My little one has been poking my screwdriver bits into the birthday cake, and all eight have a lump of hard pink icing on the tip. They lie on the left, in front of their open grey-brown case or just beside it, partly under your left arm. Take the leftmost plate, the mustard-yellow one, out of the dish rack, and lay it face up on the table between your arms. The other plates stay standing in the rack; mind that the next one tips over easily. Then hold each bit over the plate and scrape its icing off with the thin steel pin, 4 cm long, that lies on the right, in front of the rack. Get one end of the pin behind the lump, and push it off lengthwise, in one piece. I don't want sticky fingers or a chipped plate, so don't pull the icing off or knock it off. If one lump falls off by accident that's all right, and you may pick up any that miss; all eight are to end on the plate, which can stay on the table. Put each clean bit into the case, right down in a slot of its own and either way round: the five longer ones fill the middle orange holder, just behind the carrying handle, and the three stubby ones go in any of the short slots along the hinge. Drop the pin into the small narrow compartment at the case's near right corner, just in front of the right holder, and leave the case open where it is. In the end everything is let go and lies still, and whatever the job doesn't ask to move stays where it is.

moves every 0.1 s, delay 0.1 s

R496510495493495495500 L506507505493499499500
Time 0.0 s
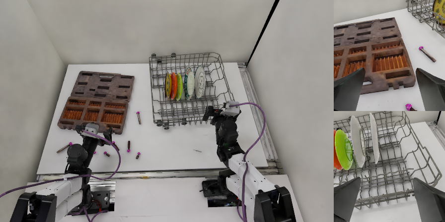C557 R567693385509504600599510491086 L434713369515499599599508485085

R493520490486490490500 L513515510486499497500
R488525480478483485492 L534511522478502496487
R485524474474477481492 L550500536474504495487
R482519471472473479488 L566489543472507494480
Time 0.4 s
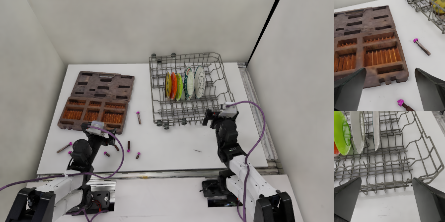C557 R565699381500520598600499500079 L443716372519516597598504480073

R480520468471470477493 L572490543470509493488
R481523466469470477489 L571496539467509493481
R483523465469470477493 L570496536466509493488
R485521465469471477489 L570494536466509494482
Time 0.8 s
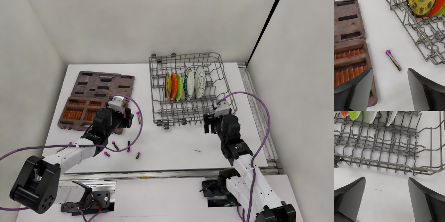C557 R561702375485542590596484523068 L464712385529537588596494471055

R486519465470471477493 L573492534467510493489
R487517465471472477489 L571493534471510493482
R490515466472473476493 L567496533474509494488
R491513466472473476489 L558503533480507495492
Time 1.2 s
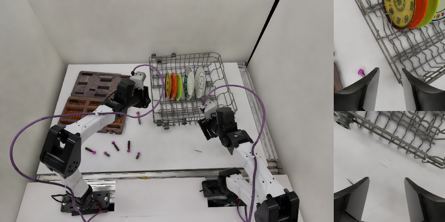C557 R557708367478570568582476552056 L487708399538556573592480467035

R492512467472473477493 L552507534486506496500
R493510468473474477488 L540512530492503497500
R494509469473474478493 L531514528496501499500
R494510471475475478489 L523511521
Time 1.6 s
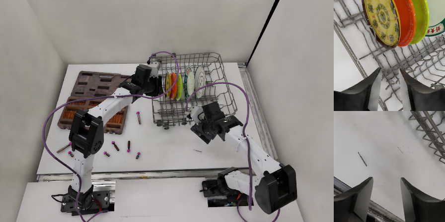C557 R551714358481592534557481580041 L502713413542564564591474467031

R494511473476476479493 L520505519
R492517478480478482490 L515497514502501497500
R490521483483481485495 L512490512504501497500
R492525489489487491500 L509488508504501497500
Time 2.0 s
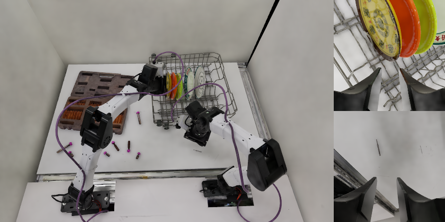C557 R547720353492599512537492593032 L506717416542566563591474467031

R493526495493491495500 L509485507504501497500
R498524498497496498500 L508486507504501497500
R501526497498498499500 L508487506503501497500
R504520494498499498500 L508488505503501497500
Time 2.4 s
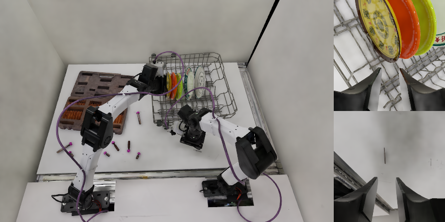C557 R545729351497600504530497595030 L506717417542565563590474466031

R504512494498499498500 L508488505503501497500
R503505496 L506489504503501498500
R503502496 L505492502
R504502495498499498500 L504496501
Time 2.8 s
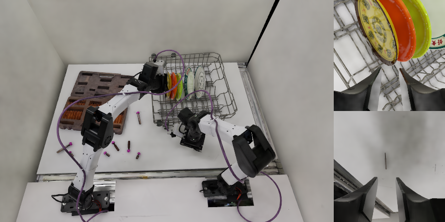C557 R546731351497600504530497595030 L508714419543563564590473466031

R504502494497499498500 L503499500
R504502494497499498500
R504502494497498498500
R504502495498499498500
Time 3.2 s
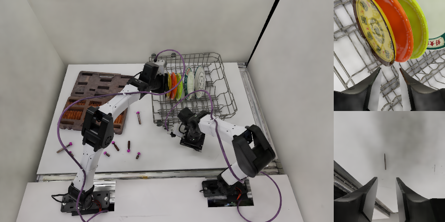C557 R546732351498600504529497596030 L508715418543563564590473465031

R503501496
R502501497
R501500497
R501500498
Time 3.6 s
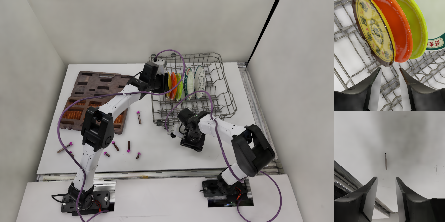C557 R546732350498600503529498596030 L508714419544562564590473465031

R501500498
R501500498
hold
hold
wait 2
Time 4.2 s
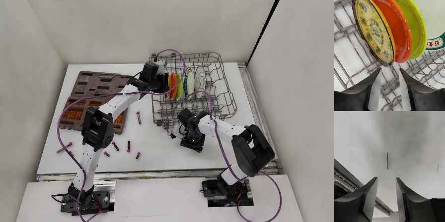C557 R546732349499600502529499596030 L508714419544562564590473465031

hold
R498511502501501501490 L502502500499501499500
R495520504501501501490 L504504499498502499500
R494523506502501501493 L505505499498502499500
R493519508503501502500 L507508502497502499493
R494513509504500503500 L509511504497502499493
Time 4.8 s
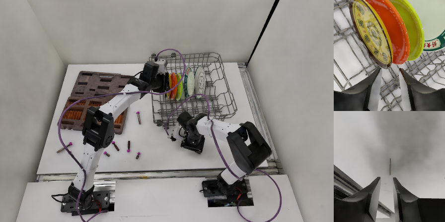C557 R547738348501600499528501596020 L510714419546562564589472463029

R494507508504501503500 L508510503497502499495
R495506507503501502500 L505513501496501501500
R496505506502501502500 L503513500496500502500
R496505506502501502500 L503512502497499502500
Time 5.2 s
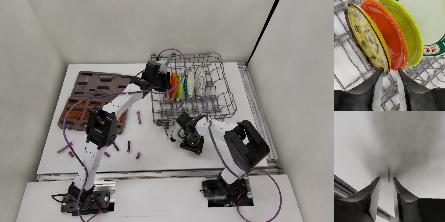C557 R547740349500600500528500596020 L513715422548560564588470462025

R497504505502501502500 L501511499497499502500
R497504506502501502500 L500513499497499502500
R497504505502501502500 L499512501497498502500
R497504505502501502500 L499511502497498502500
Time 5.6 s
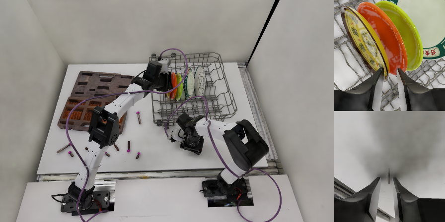C557 R547741348500600500528500596020 L514717424548560564587470462024

R498503504 L499508502498499502500
R499503503 L498507501
R499503503 L497506499498499502500
R499503503 L496506498498499502500
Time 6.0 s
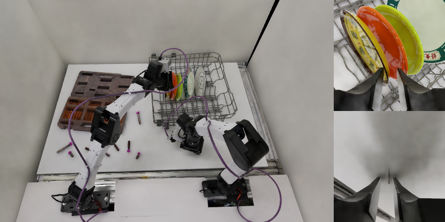C557 R547741348500600500528500596020 L515717425549559564587470461024

R499503503 L495508497497499502500
R499503503 L495508497497499502500
R499503503 L495508496497499503500
R499503503 L495508496497499503500
R499503503 L495508497497499502500
R499503503 L496507498498499502500
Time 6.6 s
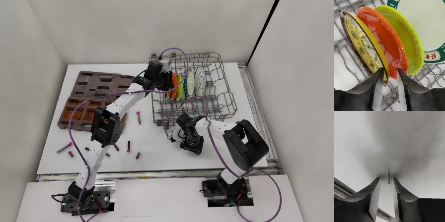C557 R547741348500600500528500596020 L515717425548560563587470462024

R499503503 L497505499
R499503503 L497505499
R499503503 L498504499
R499503503 L498503500
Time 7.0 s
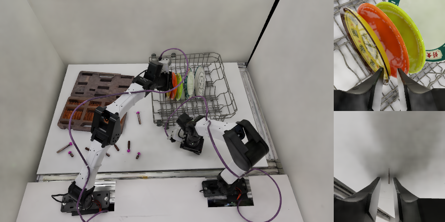C557 R547741348500600500528500596020 L515718424548561563588470462024

R499502503 L499503500
R499503503 L499502499
R499503503 L499502499
R499503503
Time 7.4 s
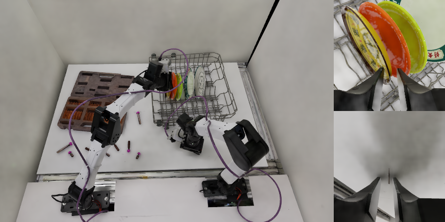C557 R547741348500600500528500596020 L514719424547562563588471463024

R499503503 L500498501
R499503503 L501495502
R499503503 L501495502
R499503503 L501495501
R499503503 L501495501
R499503503 L501495501
R499503503 L501495501
R499503503 L501496501
R499503503 L501496501
R499501503501501500480 L501496502
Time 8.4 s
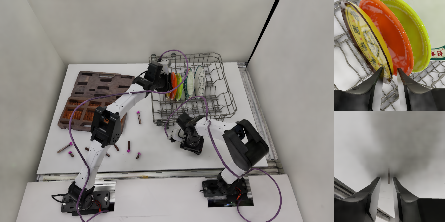C557 R547741348500600500528500596020 L514720424547563562588471463024

R500499502501501500480 L501496501
R498500502501501501489 L501496501
R498501502 L501496501
R498501502 L501496501
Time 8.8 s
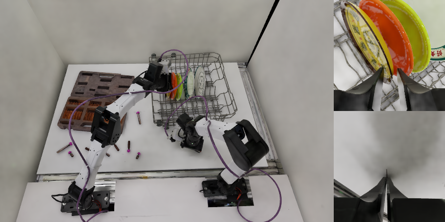C557 R547741349500600501528499596002 L514720424547563563588471463024

R498501502 L501496501
R500495500500501501499 L501496501
R502489497499501500499 L501496501
R502478496 L501496501
R502468497499501500499 L500497501
R498460503 L501497501
R494457508503501503499 L500497501
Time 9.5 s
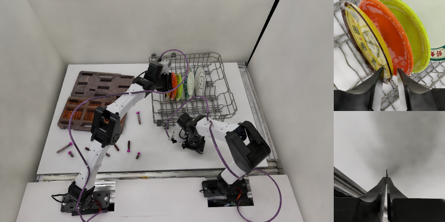C557 R548737347503600498528501596002 L514720424547562563588471463024

R493467508503501503499 L500497501
R494478507503501503499
R496486505502501502499
R496489505502501502499
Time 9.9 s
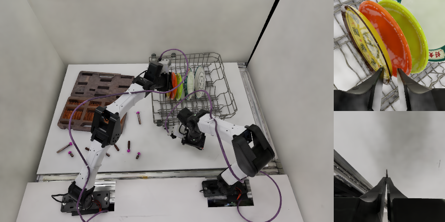C557 R547730348502600499528500596002 L514719424547562563588471463024

R495490506503501503499
R494490507503501503499
R494490507504501503499
R494491507504501503499
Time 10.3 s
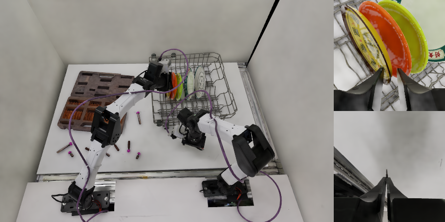C557 R547729348502600499528501596002 L514719424547562563588471463024

R494492507503501503499
R496494505502501503499
R498497502
hold
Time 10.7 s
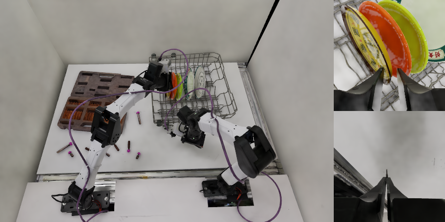C557 R546727350500600502528498596002 L514719424547562563588471463024

hold
hold
hold
hold
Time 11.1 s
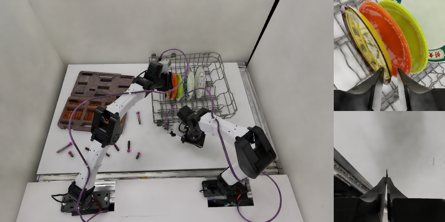C557 R546727350499600502528498596002 L514719424547562563588471463024

hold
hold
hold
hold
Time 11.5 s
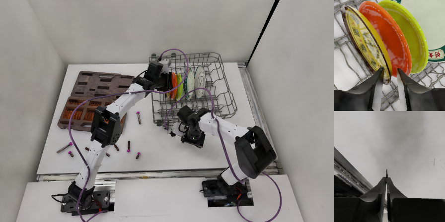C557 R546727350499600502528499596002 L514719424547562563588471463024

R498497501503505504499
R495493501507510508499
R494482504514518516499
R493474505520523522499
R494469512524526527499
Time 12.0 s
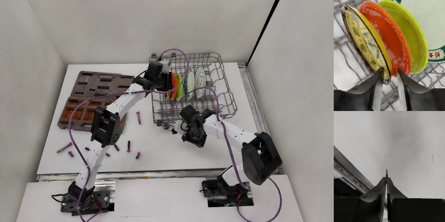C557 R546723350491599510538494592002 L514719424547562563588471463024

R493468520527527530499
R494472529527527530499
R495474535527527531499
R498474543529528530499
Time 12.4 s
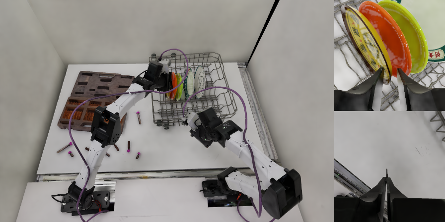C557 R547712353471587541564486575002 L514719424547562563588471463024

R501472549531529530499
R503471550531528529499
R504469549531528529499
R503473543528524525499
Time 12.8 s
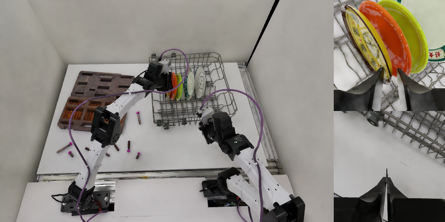C557 R550706363467561572588491547002 L514719424547562563588471463024

R504476538525521522499
R502482529518514515499
R501487521512509509499
R500489516509505505499
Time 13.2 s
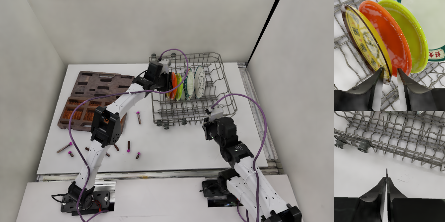C557 R551704368470545584594499534002 L514719424547562563588471463024

R500491512507504503499
R501493511506504501499
R501494510505503501499
R502494510505503501499
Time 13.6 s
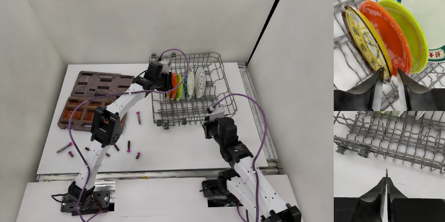C557 R551703369470543585594501533002 L514719424547562563588471463024

R502495510505503501499
R501495509505503500499
R501496507504502500499
R500495505503501500499
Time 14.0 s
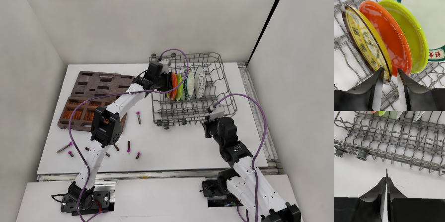C557 R551703371472540587595500531002 L514719424547562563588471463024

R499496502
hold
hold
hold
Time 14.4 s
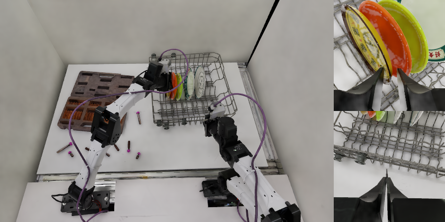C557 R552701372473538588596500530002 L514719424547562563588471463024

hold
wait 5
L500500500500500500476
L500500500500500500476
L500500500500500500486
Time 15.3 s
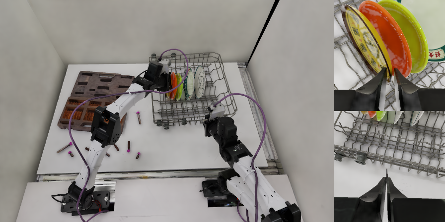C557 R551701372472538588595500530002 L514719425547562563588471463003

hold
hold
hold
hold
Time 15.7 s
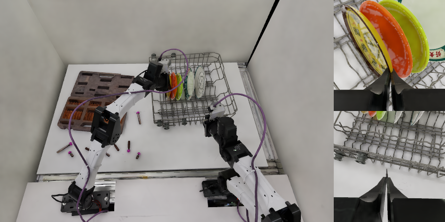C557 R551702372472539588595500530002 L514719424547562563588471463003

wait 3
L499499498499500500498
L497498496498500501498
L495492494496500502498
L493486492495500503498
L491470491496500503498
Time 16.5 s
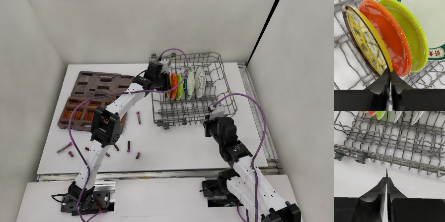C557 R551702372473539588595500530002 L514717424547563562588471463003

L490464491496500503498
L490453489498501504498
L490447486502501503498
L489474485499501504498
